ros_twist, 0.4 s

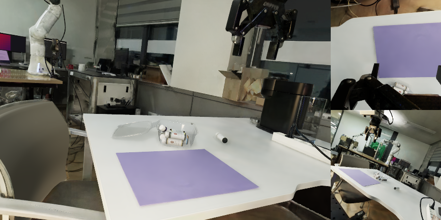R 388 86 322, 10 -5 -99, -5 100 -5, 85. Camera -11 384 275, 94 -28 -19, -25 -96 13

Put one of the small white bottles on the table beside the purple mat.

twist: {linear: {x: 0.111, y: 0.014, z: -0.080}, angular: {x: -0.01, y: 0.04, z: 0.43}}
gripper: {position: 0.039}
